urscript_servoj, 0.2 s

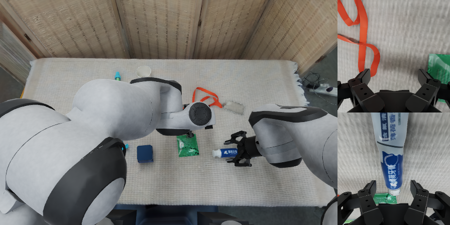R joints 14 3 -28 -159 56 138 -21, 327 -252 51, 1 54 -84, -100 -3 -3, 62. L joints -20 28 -14 -127 55 159 -46, 465 -79 24, 28 4 -96, -95 -14 -29, 85. Camera 154 -5 846, 40 1 -92, 2 -100 0
servoj([0.2358, 0.0549, -0.4830, -2.7764, 0.9714, 2.4154, -0.3733]) # right
rq_move(70) # right
servoj([-0.3409, 0.4864, -0.2497, -2.2227, 0.9619, 2.7759, -0.8090]) # left
rq_move(0) # left

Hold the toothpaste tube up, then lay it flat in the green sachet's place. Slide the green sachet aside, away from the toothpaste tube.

servoj([0.2495, 0.1627, -0.4599, -2.7319, 1.0048, 2.4415, -0.4014]) # right
rq_move(69) # right
servoj([-0.3461, 0.5037, -0.2433, -2.2194, 0.9675, 2.7845, -0.8163]) # left
